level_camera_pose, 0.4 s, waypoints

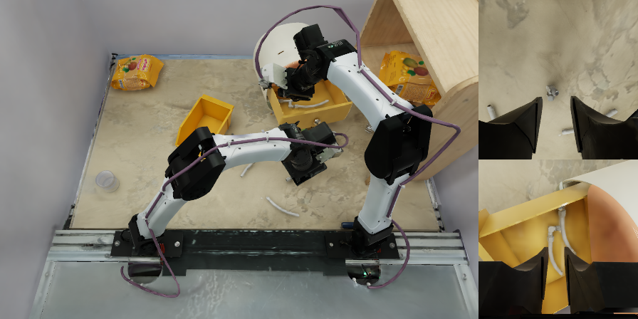R 157 703 581, -36 88 30, 0 -32 95, 22. L 169 833 374, 33 93 16, 45 0 -89, 42. Camera 879, -1 89 46, 100 1 0
R539676395464588530500468595022 L542708344533593516545500411042

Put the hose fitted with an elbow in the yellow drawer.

R540661393460582540503457590022 L542708343533593516544500410042
